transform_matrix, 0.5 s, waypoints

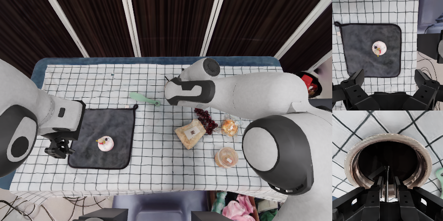R 666 -63 47, 29 34 -90, -75 67 1, 20. L 325 252 309, -2 0 -100, -100 1 2, 85. Camera 191 -25 842, 39 1 -92, 3 -100 1
right matrix: -0.599 -0.746 0.291 0.666 -0.666 0.666 0.336 -0.063 -0.444 0.007 -0.896 0.047; gripper: 0.020
left matrix: -0.008 -1.000 -0.016 0.325 -1.000 0.008 0.002 0.252 -0.002 0.016 -1.000 0.309; gripper: 0.085

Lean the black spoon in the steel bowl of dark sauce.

right matrix: -0.598 -0.748 0.287 0.664 -0.672 0.663 0.329 -0.065 -0.437 0.004 -0.899 0.059
